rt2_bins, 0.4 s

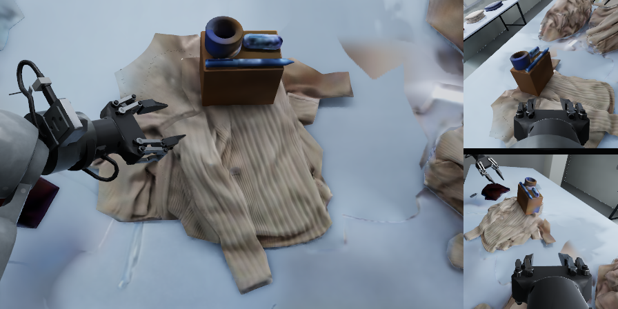R 507 -140 258, 38 71 -59, 92 -37 14, 59. L 465 384 261, 54 -47 -70, -80 -54 -26, 59. Camera 150 208 855, 40 12 -91, 5 -99 -11

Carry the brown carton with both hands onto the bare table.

0 163 203 116 133 114 158 88 163 140 133 142 128 99 89
